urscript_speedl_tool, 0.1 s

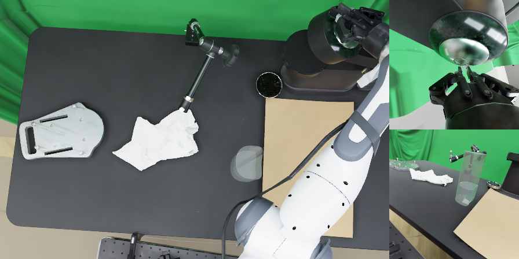R 349 992 459, -55 40 73, -84 -21 -51, 17. Camera 1426, -1 99 16, 100 1 0

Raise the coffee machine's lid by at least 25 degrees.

speedl(in_tool([0.000, 0.000, 0.000, 0.00, 0.00, 0.00]), a=5)
rq_move(254)
